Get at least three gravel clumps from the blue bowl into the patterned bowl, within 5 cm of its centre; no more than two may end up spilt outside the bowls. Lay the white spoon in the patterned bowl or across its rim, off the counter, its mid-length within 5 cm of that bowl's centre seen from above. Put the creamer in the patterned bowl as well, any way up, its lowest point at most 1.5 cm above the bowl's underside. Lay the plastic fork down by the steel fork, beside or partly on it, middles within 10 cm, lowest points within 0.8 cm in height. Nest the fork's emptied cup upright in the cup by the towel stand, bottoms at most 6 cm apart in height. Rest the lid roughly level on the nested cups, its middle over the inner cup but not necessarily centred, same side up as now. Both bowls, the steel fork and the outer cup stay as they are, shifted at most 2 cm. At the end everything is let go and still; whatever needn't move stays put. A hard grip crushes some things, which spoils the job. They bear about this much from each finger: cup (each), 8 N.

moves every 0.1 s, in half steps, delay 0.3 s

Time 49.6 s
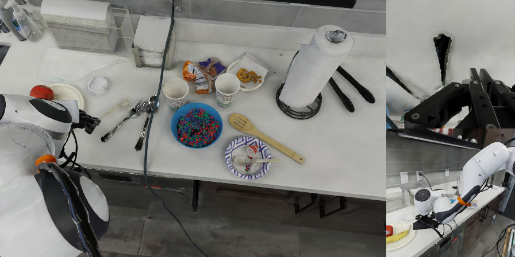C564 R424721364535586536426501568009e453600256

R504510511505500497491
R503510513505500497491
R501508514507500498491
R501502514507500498491
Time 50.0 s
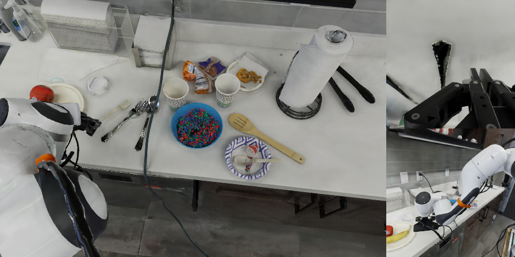C564 R424724364535586537426501568009e452601257

R501500511505500497491
R501498511505500497491
R501498508505500497491
R501498508505500497491
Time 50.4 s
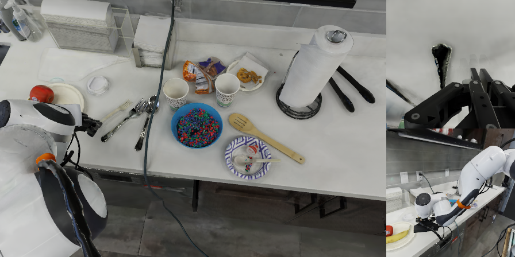C564 R424726364535586537426501568009e451602257

R501498508505500497491
R501496508
R501496508
R501494506
R500496503
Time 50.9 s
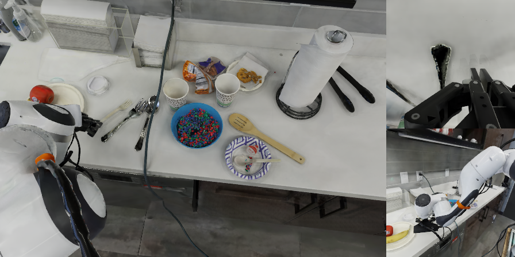C564 R424726364535586538426501568009e451602257

hold
hold
hold
hold
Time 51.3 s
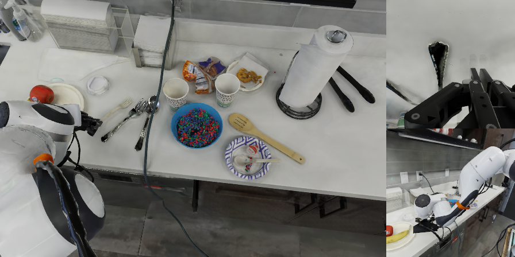C564 R424726365536585539426500568009e451603257

R501500498500500500521
R501500498500500500521
R501500498500500500521
R501500498500500500512
hold
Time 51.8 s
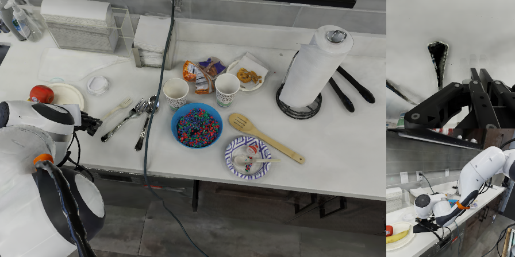C564 R424726365536585539426500568013e451603257

hold
hold
hold
hold
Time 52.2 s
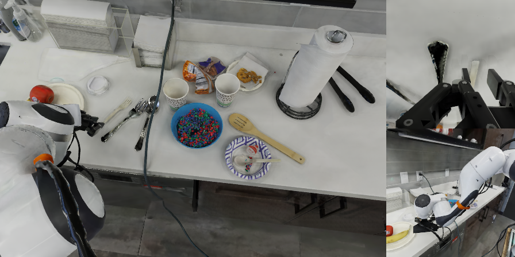C564 R424726365536585539426500568030e451602257

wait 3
R500478497
R500458497
R518426500498502506500
R537398499495502509500
R572388497492504516500
R601388490485506524500
R621396485483506530500
R624404485484506536500
